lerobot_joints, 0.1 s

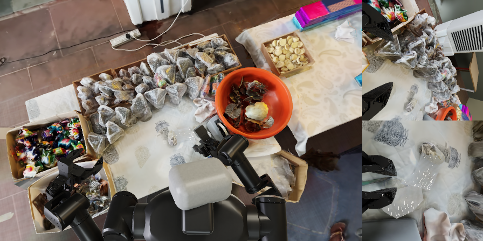R joints -10 -18 30 -121 -37 88 -15, 351 -39 35, 32 29 -90, 63 -77 -3, 27. L joints 33 7 60 -141 0 44 -76, 265 446 239, 76 -28 -59, -36 -93 -2, 92. Camera 65 37 1381, 30 1 -96, 1 -100 -1
{"right_j1.pos": -9.6, "right_j2.pos": -17.8, "right_j3.pos": 30.4, "right_j4.pos": -121.4, "right_j5.pos": -36.9, "right_j6.pos": 88.4, "right_j7.pos": -14.7, "right_grip.pos": 29, "left_j1.pos": 33.1, "left_j2.pos": 6.8, "left_j3.pos": 60.4, "left_j4.pos": -141.1, "left_j5.pos": 0.1, "left_j6.pos": 44.4, "left_j7.pos": -76.0, "left_grip.pos": 100}

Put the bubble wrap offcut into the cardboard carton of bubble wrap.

{"right_j1.pos": -23.1, "right_j2.pos": -22.1, "right_j3.pos": 39.8, "right_j4.pos": -114.4, "right_j5.pos": -44.9, "right_j6.pos": 89.3, "right_j7.pos": -13.3, "right_grip.pos": 71, "left_j1.pos": 33.1, "left_j2.pos": 6.8, "left_j3.pos": 60.4, "left_j4.pos": -141.1, "left_j5.pos": 0.1, "left_j6.pos": 44.4, "left_j7.pos": -76.0, "left_grip.pos": 100}
